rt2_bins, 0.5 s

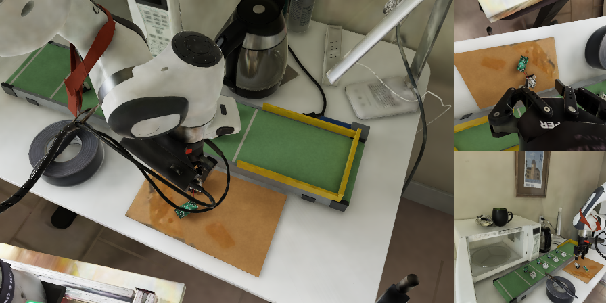R 322 -227 93, -2 16 -99, 38 91 14, 66. Camera -52 -413 818, 51 12 -85, 23 -97 0

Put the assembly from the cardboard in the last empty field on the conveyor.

0 127 115 127 129 124 126 64
